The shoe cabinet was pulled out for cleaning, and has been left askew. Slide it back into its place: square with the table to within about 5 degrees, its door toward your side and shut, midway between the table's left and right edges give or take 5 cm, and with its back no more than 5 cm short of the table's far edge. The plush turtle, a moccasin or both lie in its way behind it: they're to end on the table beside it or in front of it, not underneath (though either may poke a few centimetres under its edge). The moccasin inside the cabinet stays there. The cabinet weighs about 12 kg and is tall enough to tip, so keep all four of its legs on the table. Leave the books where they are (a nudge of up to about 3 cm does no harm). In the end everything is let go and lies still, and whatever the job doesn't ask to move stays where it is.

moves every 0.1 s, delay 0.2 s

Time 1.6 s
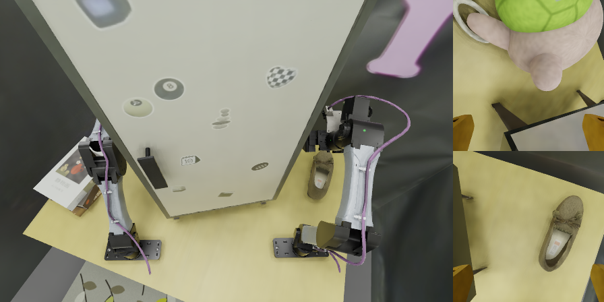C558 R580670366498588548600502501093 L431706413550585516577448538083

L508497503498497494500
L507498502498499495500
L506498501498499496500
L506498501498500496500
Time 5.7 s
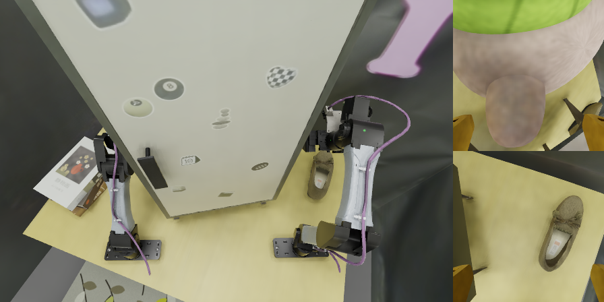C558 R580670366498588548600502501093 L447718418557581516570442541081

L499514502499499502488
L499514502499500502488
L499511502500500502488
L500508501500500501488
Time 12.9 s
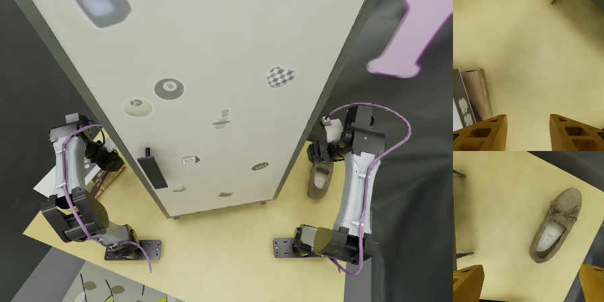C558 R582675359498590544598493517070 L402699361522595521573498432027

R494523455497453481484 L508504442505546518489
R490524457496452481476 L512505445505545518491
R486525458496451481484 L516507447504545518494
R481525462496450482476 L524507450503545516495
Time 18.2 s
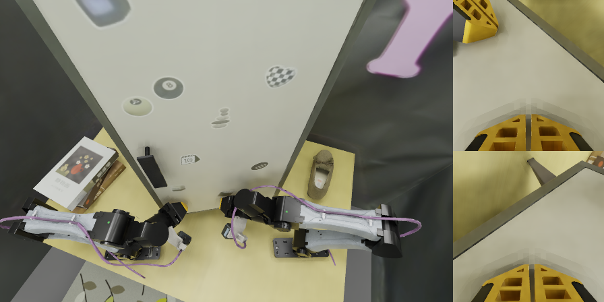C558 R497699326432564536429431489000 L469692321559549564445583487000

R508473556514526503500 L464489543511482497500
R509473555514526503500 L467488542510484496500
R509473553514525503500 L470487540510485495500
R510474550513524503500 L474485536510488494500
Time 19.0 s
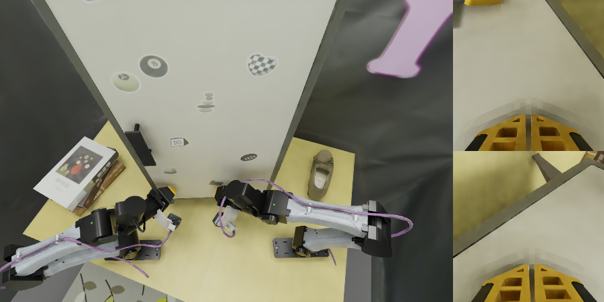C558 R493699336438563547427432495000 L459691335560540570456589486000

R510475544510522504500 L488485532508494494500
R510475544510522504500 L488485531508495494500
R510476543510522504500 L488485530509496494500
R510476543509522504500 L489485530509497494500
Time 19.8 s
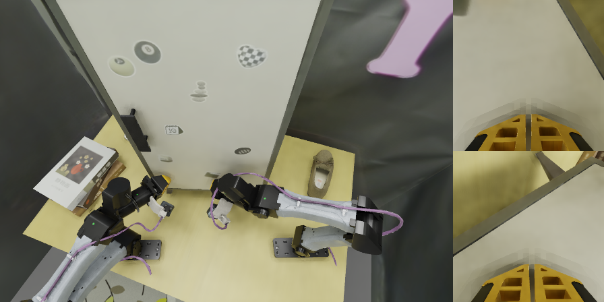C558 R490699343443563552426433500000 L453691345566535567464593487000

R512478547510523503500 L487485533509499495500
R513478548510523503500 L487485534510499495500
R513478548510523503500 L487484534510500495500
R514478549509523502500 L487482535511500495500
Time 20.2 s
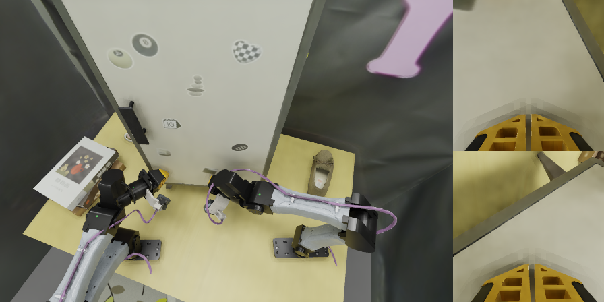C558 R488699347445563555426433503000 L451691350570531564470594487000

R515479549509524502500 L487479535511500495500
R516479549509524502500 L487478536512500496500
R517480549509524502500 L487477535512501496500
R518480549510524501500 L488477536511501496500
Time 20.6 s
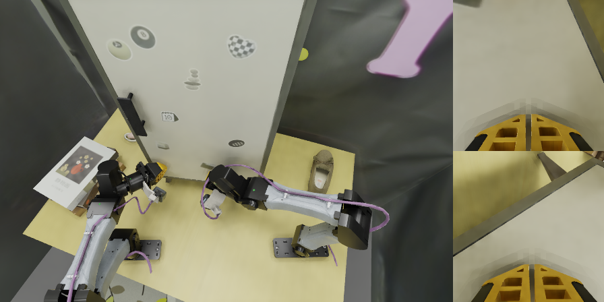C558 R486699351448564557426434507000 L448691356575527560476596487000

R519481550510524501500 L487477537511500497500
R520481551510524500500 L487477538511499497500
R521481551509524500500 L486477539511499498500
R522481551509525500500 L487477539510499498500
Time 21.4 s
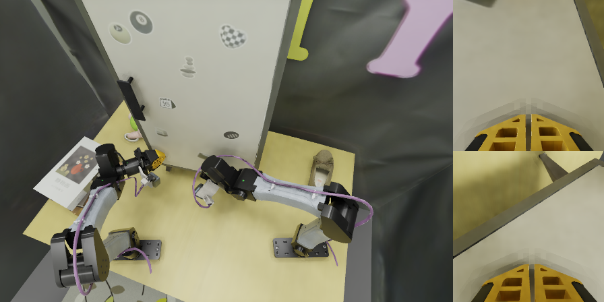C558 R483699360455564562426434515000 L445692369586517549487598488000

R528483551509525498500 L490482540506498499500
R529484551509526498500 L492483540507499500500
R531484551509526498500 L494484539507499501500
R532484551509526497500 L495488537504500501500
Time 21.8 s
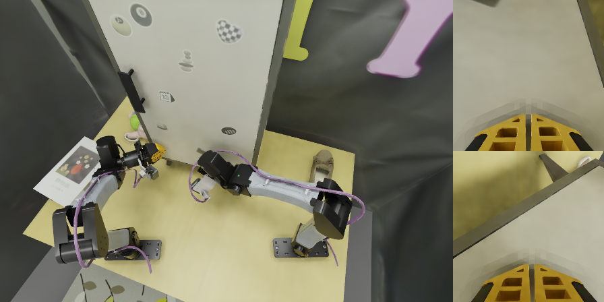C558 R482699365458565564427434518000 L444693376589514544490599488000

R533485551509525497500 L496491534501500501500
R534486549509525497500 L497492532501500502500
R535486548509525496500 L497493529501500503500
R536486545509524496500 L497494525502499503500
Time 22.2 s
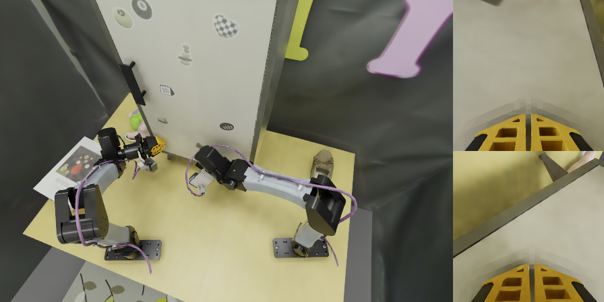C558 R481699370461565566428434522000 L443693383591512540493599486000

R536486543509523496500 L497494523502498503500
R537487540509522496500 L497494519502498503500
R537487539509522496500 L498494517502497503500
R537486538509522496500 L498494515502497503500
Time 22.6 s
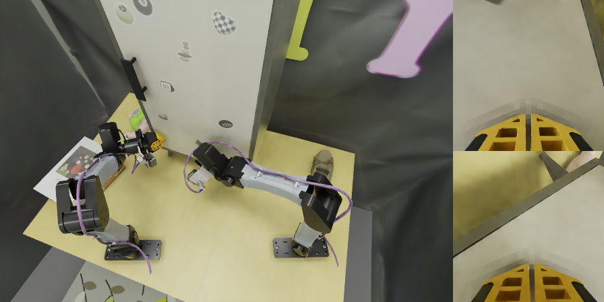C558 R481699372463565567429434524000 L443692387592512537492599486000

R537487538509522496500 L498495515502496503500
R537487538509522496500 L498495515502496503500
R537487538509521496500 L498494515502496503500
R537487538509521496500 L498494515502496503500
R537487538509521496500 L498494515502496503500
R529489530507517497500 L498497506501498501500
R522492523506513498500 L498500497500500500500
R512496512503507499500 L494500490500498500509
R502499502501501500500 L491500483500497500509
R499499493501501500514 L489497479500495500525
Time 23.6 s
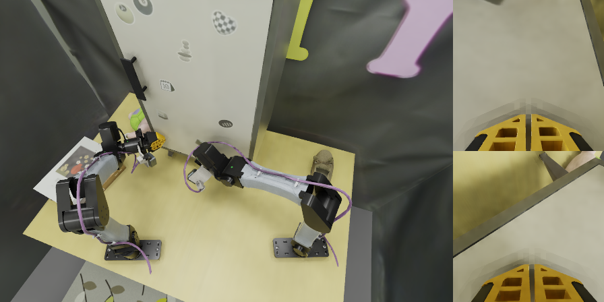C558 R481699372463565567429434525000 L443693387592513537492599486001

R496498484500501500509 L488489479502495499519
R496496478500501500526 L489488480501494498527
R496493473500501500519 L489490481500494498518
R499492471499502500533 L489491482499493497527
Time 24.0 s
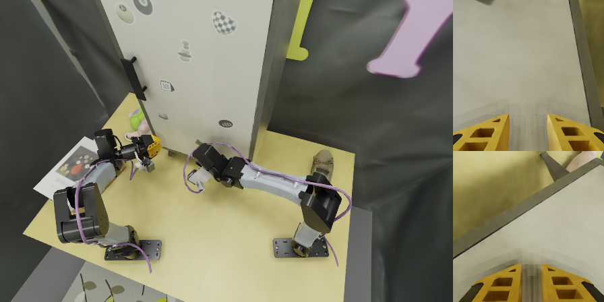C558 R480699371464564568429434524014 L439695383588515545491599486030

R503490472499503500522 L489490482499493497518
R506488472498503501532 L490491482499493497527
R507486472498503501522 L490490482499493497519
R507486472498503501532 L491491483499494497523
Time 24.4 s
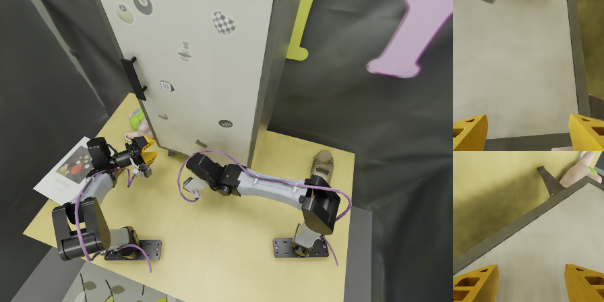C558 R477699364463564568428435522055 L435694378583514554492599486065

R506487472499503501521 L491492484498494497514
R506488480499503501511 L495494488498497497507
R508489488499503501500 L499496491497500497500
R509489494499503501500 L503498493496502496500
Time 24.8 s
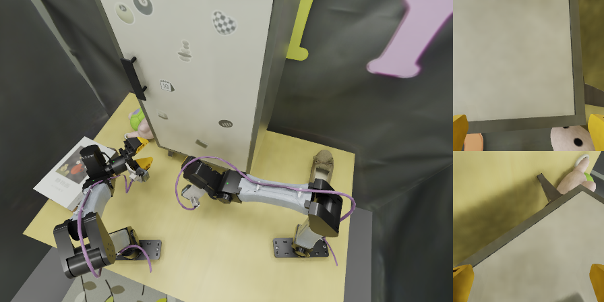C558 R477697357463564567428435522092 L431692374578514562493599487092

R508489495499503501500 L503498494496502496500
R507488495499503502500 L503498493496502496500
R506488495499502502500 L503498493497503496500
R504488496 L503498493497503497500
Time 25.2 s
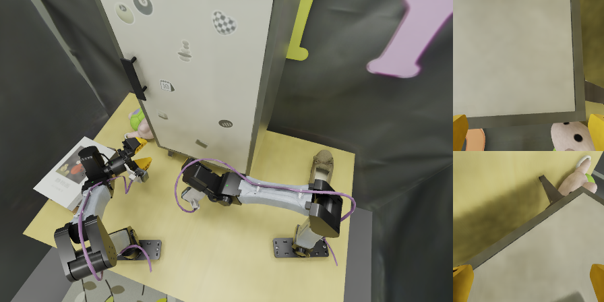C558 R477697356464565568427436523092 L430692374577514563493599487092

R501490497 L504498494498503497500
R499494498 L504498495498503498500
R498498499 L503498496499502498500
L502499497
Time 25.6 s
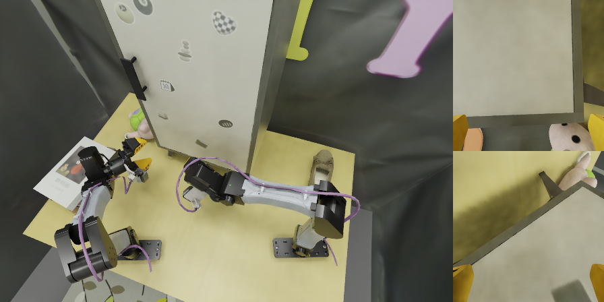C558 R479695355465564568429435525092 L430692373577513562495599485092

hold
hold
hold
hold
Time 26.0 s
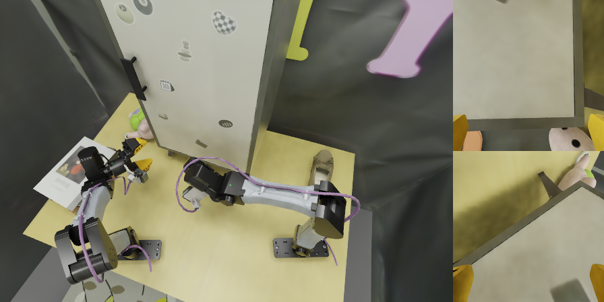C558 R479694355465565568429434525092 L431691372578513561496599484092

hold
hold
hold
hold
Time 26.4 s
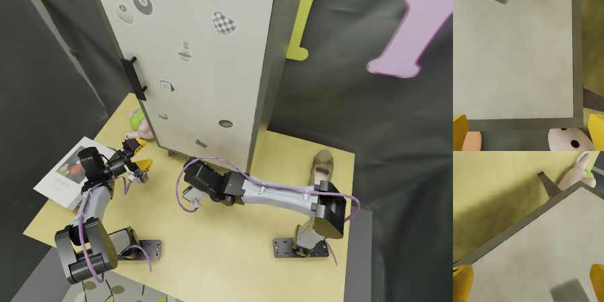C558 R479694355465564568429434525092 L431691372578513561497599484092

hold
hold
hold
hold
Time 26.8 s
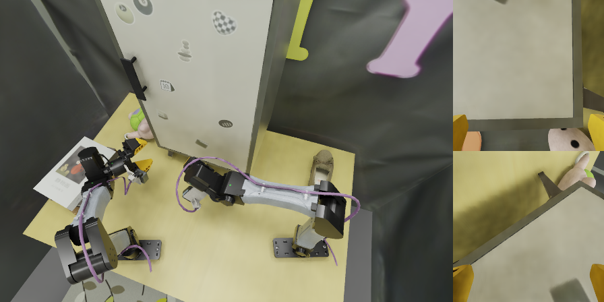C558 R479694355465564568429434525092 L431691372578513561497599484092

hold
hold
hold
hold
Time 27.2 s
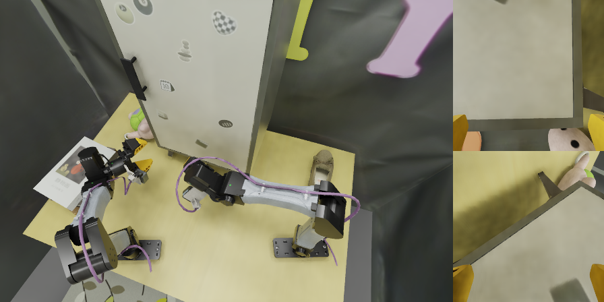C558 R479694355465564568429434525092 L431691372578513561497599484092

done
